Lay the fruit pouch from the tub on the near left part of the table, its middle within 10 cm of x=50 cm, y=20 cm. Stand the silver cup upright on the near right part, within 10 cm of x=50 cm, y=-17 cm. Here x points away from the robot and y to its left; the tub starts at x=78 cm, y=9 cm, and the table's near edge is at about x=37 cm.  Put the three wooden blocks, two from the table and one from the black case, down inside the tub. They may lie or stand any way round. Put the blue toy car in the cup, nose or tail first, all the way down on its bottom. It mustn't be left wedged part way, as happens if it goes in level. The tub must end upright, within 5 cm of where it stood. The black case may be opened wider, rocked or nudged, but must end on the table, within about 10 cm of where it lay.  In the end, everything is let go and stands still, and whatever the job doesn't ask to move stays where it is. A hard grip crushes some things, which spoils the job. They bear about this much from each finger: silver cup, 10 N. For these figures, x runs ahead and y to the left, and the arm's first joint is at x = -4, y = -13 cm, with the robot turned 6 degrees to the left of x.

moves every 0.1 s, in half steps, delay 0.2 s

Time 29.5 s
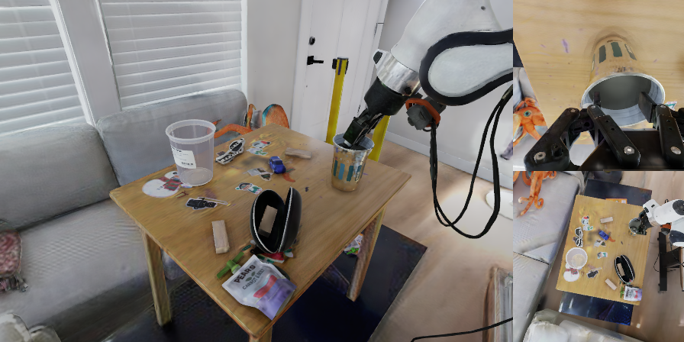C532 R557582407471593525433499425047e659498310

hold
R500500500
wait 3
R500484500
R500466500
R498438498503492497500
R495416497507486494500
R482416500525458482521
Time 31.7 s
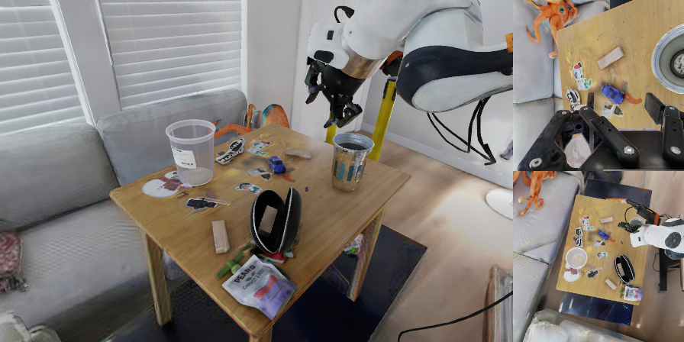C532 R534564413484578561565555447068e649497319

R428594517540426425500
R430622516538432426500
R432640516536436426500
R441622511529450438500
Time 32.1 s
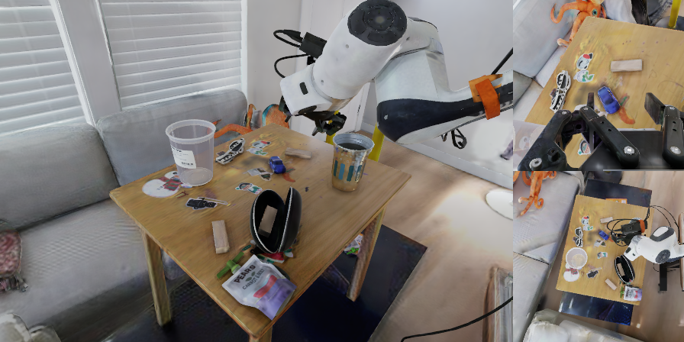C532 R525577415487569571594531488068e639499327

R451598509524462451500
R463550507516476470500
R475514506511486483500
R484492502508492492500
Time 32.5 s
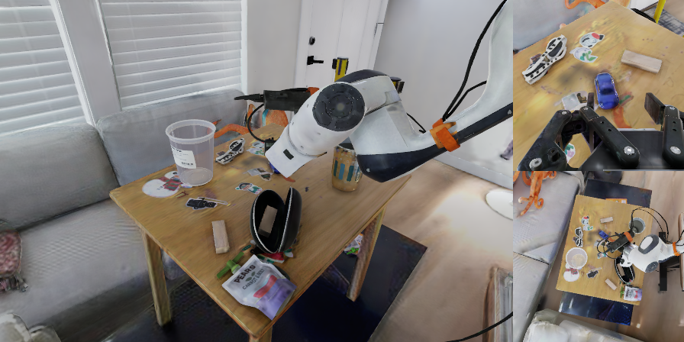C532 R520596416489564576599504511068e630502336

R490484500507494494500
R491486498507494496500
R493488497507496496500
R495492497505496497500
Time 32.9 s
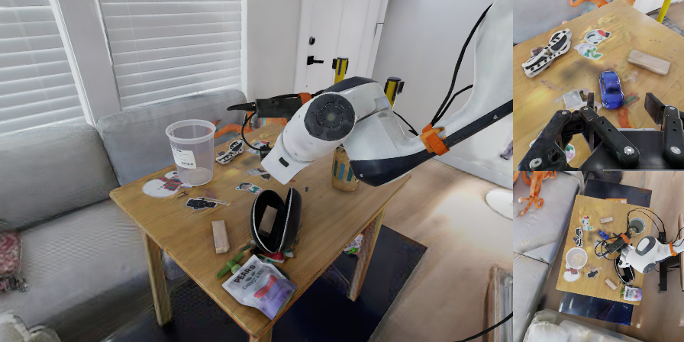C532 R518595417489563577599502513068e628503338

R500496498
hold
R503500503
R503500503
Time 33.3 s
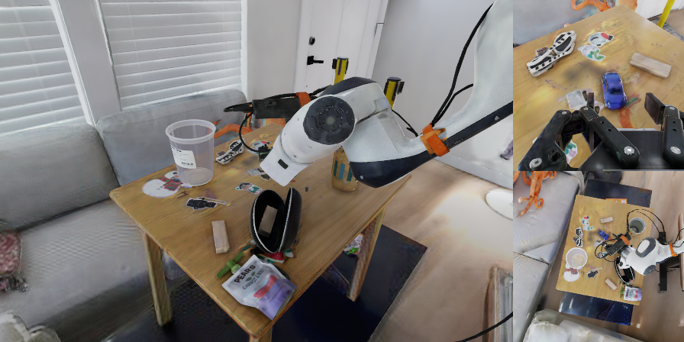C532 R517595416488562578599500515068e628503338

hold
hold
hold
hold
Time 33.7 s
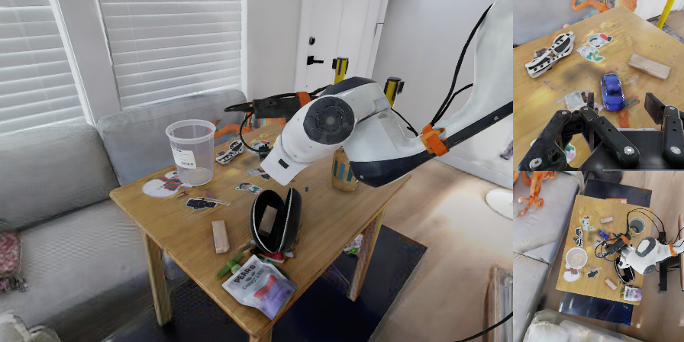C532 R518595417488562578599500515068e627503338

R499518504498506500500
R498538511498510500500
R498554519498510500500
R492566527498508502500
R490560527499506504500
R487548524499506504500
R487530515499504504500
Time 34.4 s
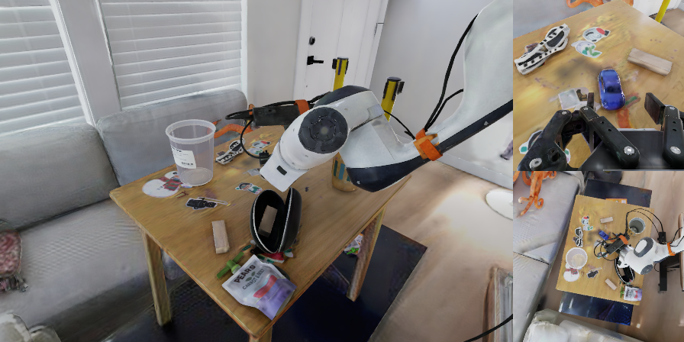C532 R519602419491562578599498512068e625505341

R487516507
R488506503501502506460
R490504502501504506460
R492504502499504504460
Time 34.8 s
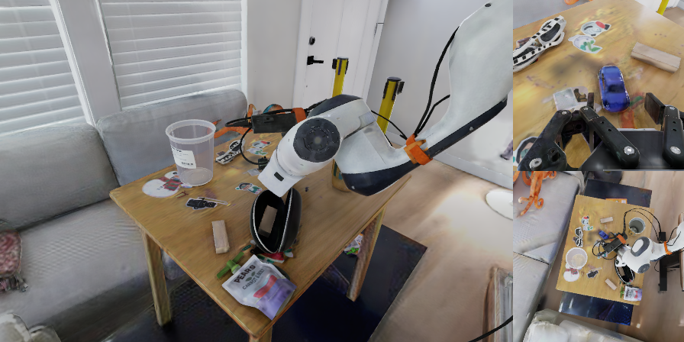C532 R518605421492562578599498512065e623506343

R494506501499504504469
R494506501499502504479
R496506501500502502487
R498492492500502500487
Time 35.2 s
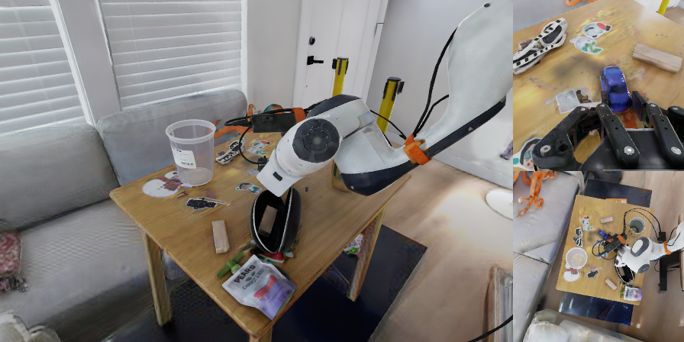C532 R517605421491562578599500511037e622506343

R501480485500500500487
R508446472496500499490
R516412461494502499490
R532370462485500497490
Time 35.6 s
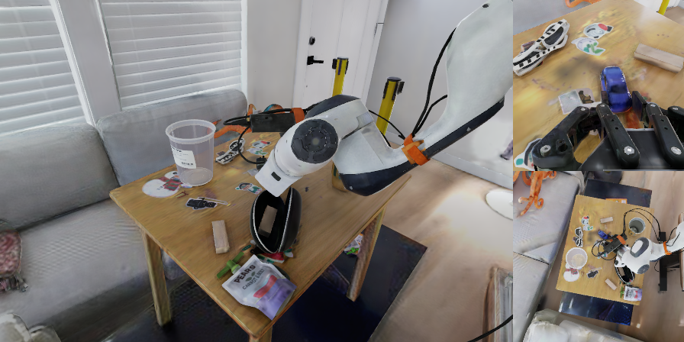C532 R516604420491562578599501511037e623506342

R548338466476498495490
R560324474470498493490
R567324478468496493490
R573348479463496492490
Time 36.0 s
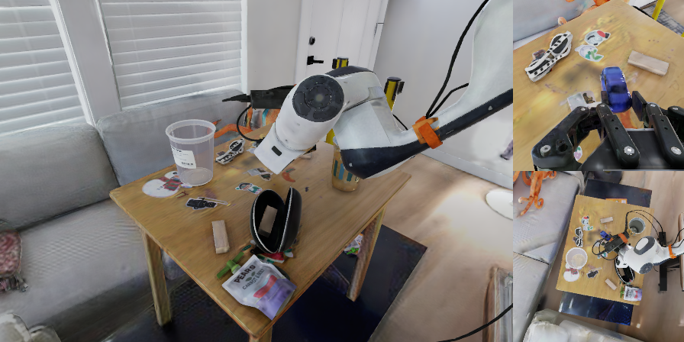C532 R518586416493570571600502509037e630502336

R577372476457494493490
R581406475449494491490
R584428474445494492490
R588456472437492492490
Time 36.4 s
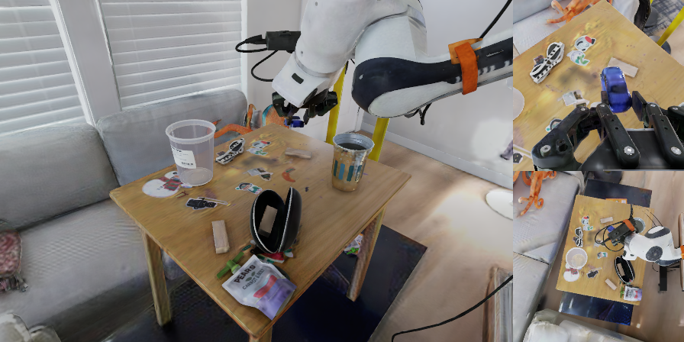C532 R528565413495584555600501507037e639499328

R589474469433492493490
R591486467429492494490
R588490465427492496490
R584490464425492497490
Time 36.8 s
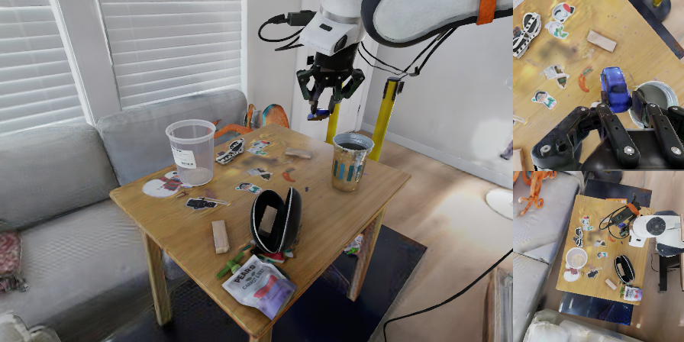C532 R542561409500597524600498507037e642498328

R579490468426492499490
R558490474438492500490
R539490483451492503490
R514490489470492505490
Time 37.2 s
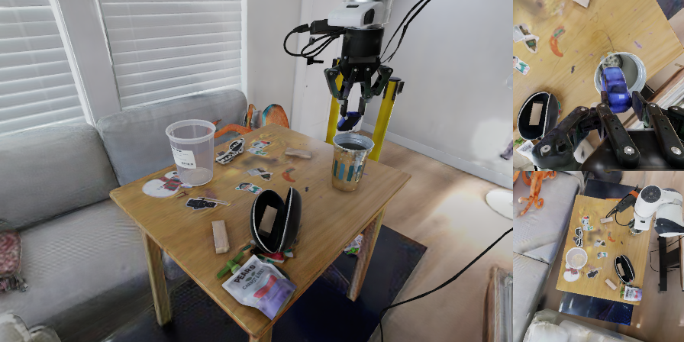C532 R557561404504599489600496507037e642498332

R500490490483492506490
R492488492489492507490
R494486491494494508490
R494486491494494508490
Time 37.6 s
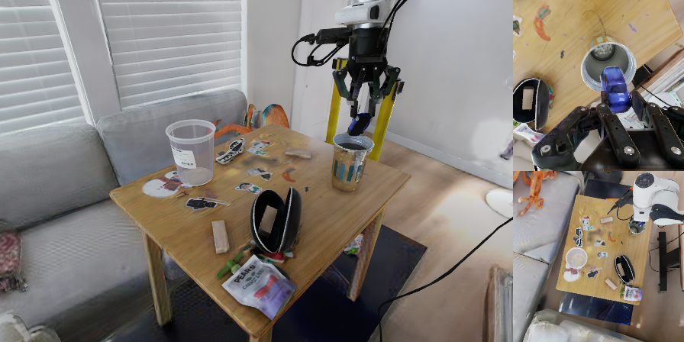C532 R560561404505597478600496508037e640499335

R494486493495494507490
R497488495495494507490
R500492498497496505490
hold
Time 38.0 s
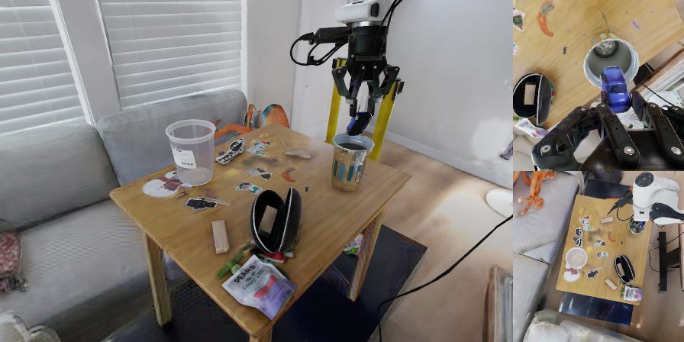C532 R559560403504597476600499510037e640499336

hold
hold
hold
hold
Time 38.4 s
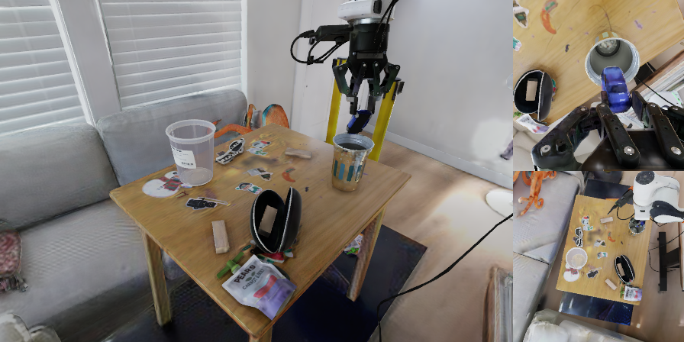C532 R559559403503597475599500511037e640499336

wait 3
R500514502
R501528504
R498556509
R495580515
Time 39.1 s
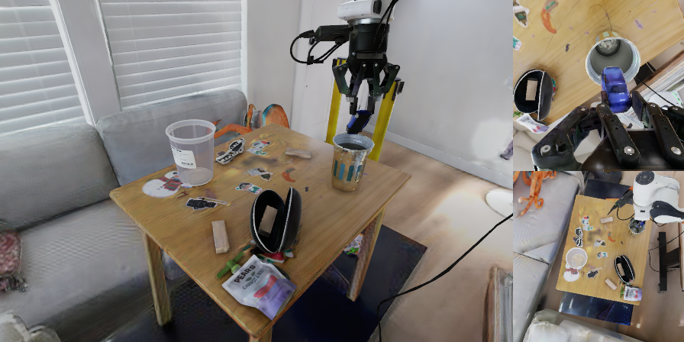C532 R559560403503597475599500511037e640499336

R492590518
R492592518
R495582513
R496574509
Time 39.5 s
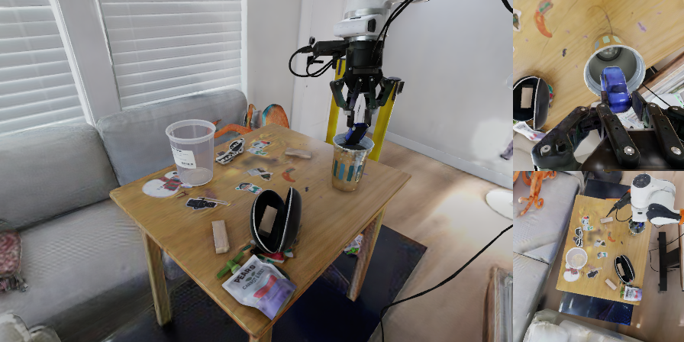C532 R559570404503596474599499510037e640500337

R497566507
R499564506
R497554505
R497544505
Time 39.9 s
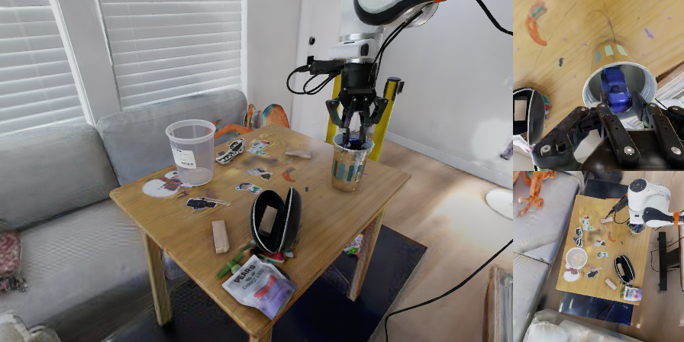C532 R558580405504596474599499510037e639500338

R497530505
R495518505
R495512505
R495510505
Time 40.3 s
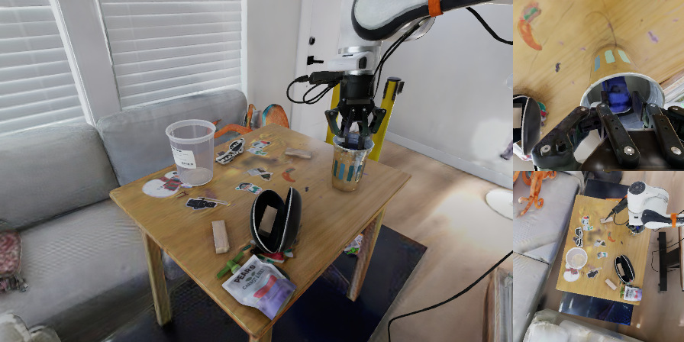C532 R559584405504596474599499510037e639500338

R495510505504500501514
R495510505504500501508
R497508505502500502508
R498506502
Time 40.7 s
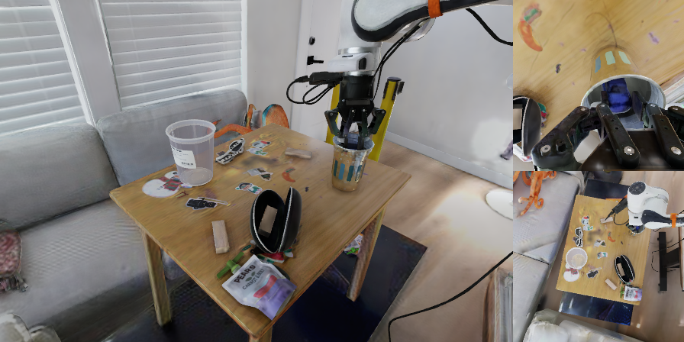C532 R558585405503597474600500510045e639500338

hold
hold
hold
hold
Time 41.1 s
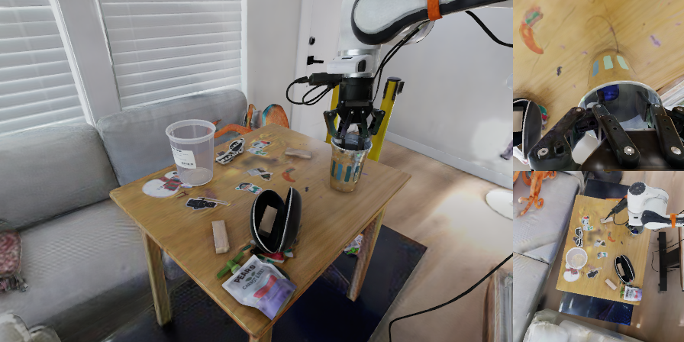C532 R558585406502597475600500510045e639500338

hold
R500480500
R500462500
R502426500
R505394497
R502394510503526497509
R496406526509552494509
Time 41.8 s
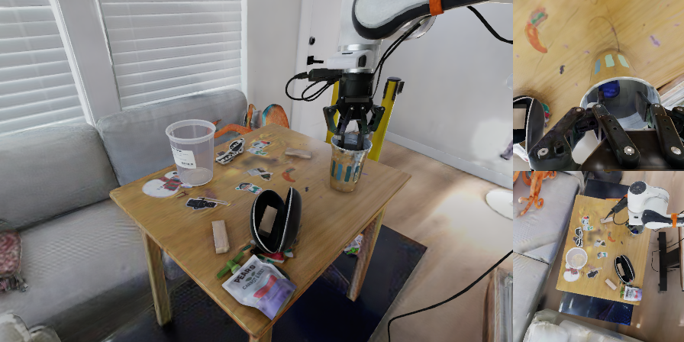C532 R557580406502597476599501511045e639500337

R488440548511586493506
R484468563508608492500
R479488577507620494500
R474496584506626499500
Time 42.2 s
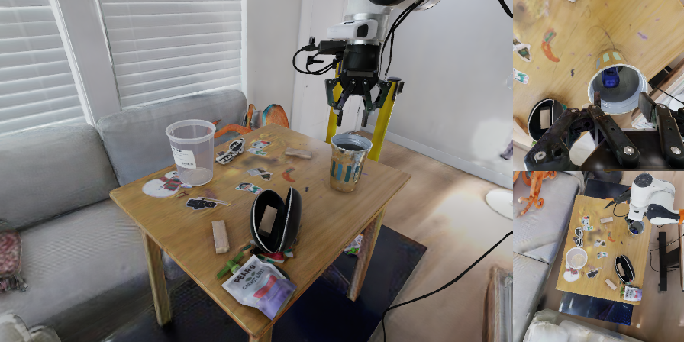C532 R556568411496598482597500478054e640499336

R469500589503630503500
R467502590501630506500
R468526585496628509500
R469548581492624512500
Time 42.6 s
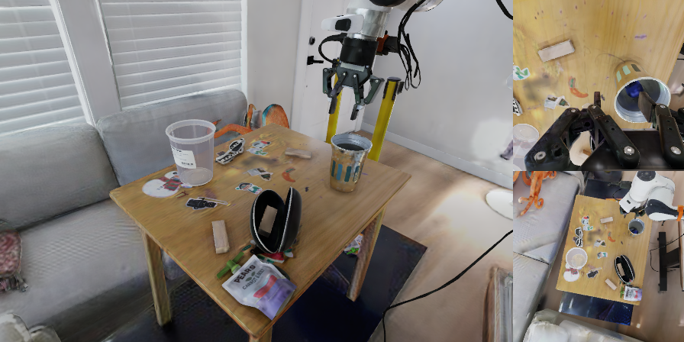C532 R552568423486599492565503424054e640500338

R472592574489616515500
R475626569488610517500
R480622556489590515500
R487606542491570512500
